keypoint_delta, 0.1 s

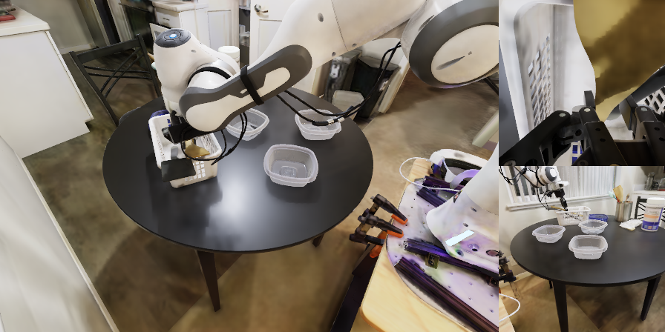R -185 449 572, -12 96 26, -88 2 -48, 30. Camera 558, 1 69 72, 100 -2 0

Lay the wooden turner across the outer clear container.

R513482464467477537518479566
